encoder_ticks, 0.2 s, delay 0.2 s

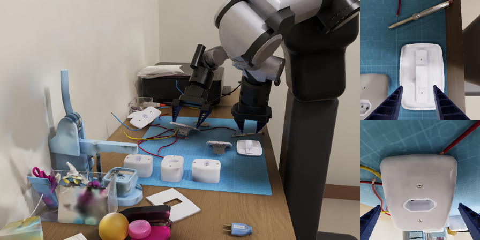R joints -37 -51 52 -98 -68 39 65, 376 -66 45, 23 52 -82, -91 41 1, 102. L joints -62 62 -102 -142 26 45 66, 143 53 75, 2 -50 -87, -100 -1 -2, 43. Camera 209 1135 481, 15 -93 -33, -99 -16 0
1631,1470,2645,933,1272,2497,2787,102,1342,2758,892,437,2342,2565,2800,43

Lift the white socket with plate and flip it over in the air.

1631,1489,2651,959,1273,2487,2774,103,1359,2761,908,430,2349,2568,2813,44
